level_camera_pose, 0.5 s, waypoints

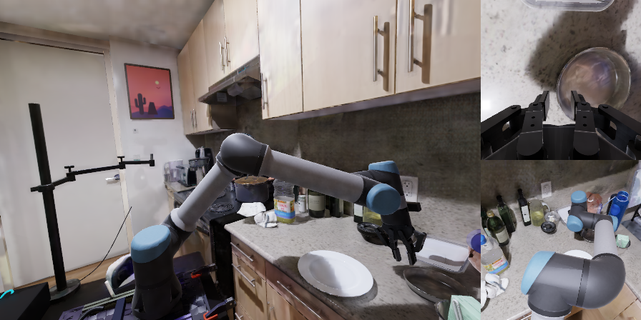R 495 398 575, 11 98 -19, 49 -22 -84, 28. Camera 468, -1 10 99, 100 6 0
R624600394511598481549478416028

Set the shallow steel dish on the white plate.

R624610392511598481549478416028
